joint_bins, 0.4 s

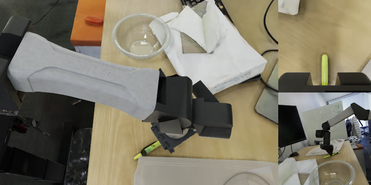R joints -12 163 146 -62 -10 -39, 525 -110 13, 22 14 -97, 46 -89 -2, 9. Camera 451 -234 542, 4 45 -89, 100 -7 0

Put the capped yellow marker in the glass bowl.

128 128 128 127 128 128 0
